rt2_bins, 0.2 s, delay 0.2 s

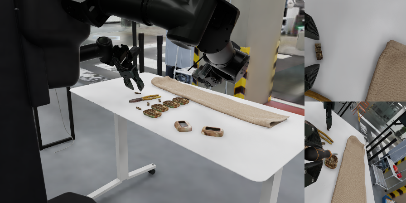R 482 -222 176, 50 77 -40, 50 -63 -59, 26. L 497 211 24, 48 13 -87, 28 -96 1, 48. Camera -428 -941 500, 63 70 -35, 74 -67 0

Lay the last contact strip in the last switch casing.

0 128 128 128 128 128 128 255 129 129 126 129 126 129 132
